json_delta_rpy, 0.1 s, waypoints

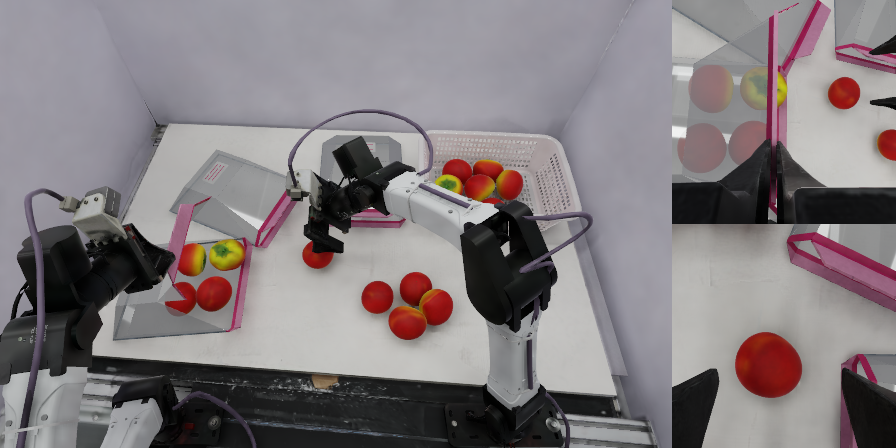R 361 37 120, 7 75 -66, 100 -1 10, 91. L 220 276 250, 87 -17 -47, 0 -94 35, 4. Camera -129 -27 838, 57 3 -82, 1 -100 -3

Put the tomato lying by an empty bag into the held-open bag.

{"right": {"position": {"x": -11.4, "y": -27.9, "z": -16.7}, "rotation": {"roll": -3.8, "pitch": 6.0, "yaw": -0.3}}, "left": {"position": {"x": 0.4, "y": 3.4, "z": 4.5}, "rotation": {"roll": 0.1, "pitch": 0.5, "yaw": -0.8}, "grip": 0.00}}
